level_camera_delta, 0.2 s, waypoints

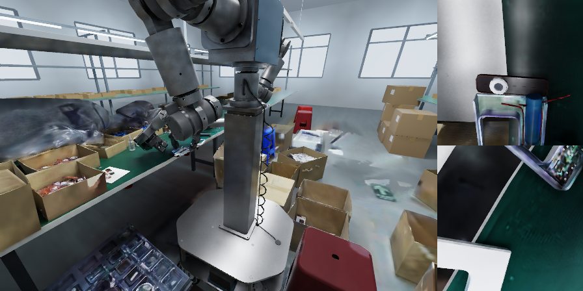R -183 378 943, -6 100 4, 73 7 -68, 75, tips -106 -35 153, -145 -113 150, -123 -134 150, -52 -80 42, -35 -101 42. L -258 328 879, 65 73 21, -74 67 -4, 78, tips -107 42 150, -140 124 148, -117 143 150, -47 83 40, -29 104 40. Camera 401, 0 37 93, 100 0 0

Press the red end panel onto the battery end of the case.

R500500501500500500499m500500500r500500499l500500500 L500497502501500500497i499501500m499501500l500500499
